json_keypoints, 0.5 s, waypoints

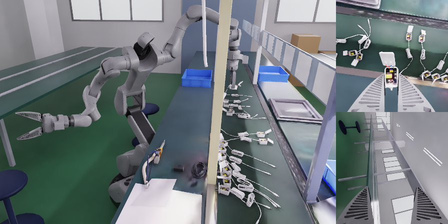R 46 -789 266, 0 -98 18, -13 18 98, 119. L 364 477 322, 5 5 -100, 77 -63 1, 35. Base. Head 32 44. Camera 1407 -886 822, -73 56 -39, 61 79 0
{"right": {"points": [46.2, -671.1, 244.8, 55.4, -801.5, 198.2, 36.7, -777.0, 333.9]}, "left": {"points": [357.9, 471.3, 441.3, 385.3, 459.6, 321.9, 342.9, 494.3, 321.3]}, "base": [0.0, 0.0, 0.000], "head": [0.558, 0.761]}

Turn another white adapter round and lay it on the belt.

{"right": {"points": [45.7, -670.9, 245.4, 55.3, -800.9, 197.9, 36.2, -777.4, 333.8]}, "left": {"points": [382.1, 484.2, 422.8, 406.9, 474.5, 303.4, 369.4, 505.2, 302.9]}, "head": [0.556, 0.759]}
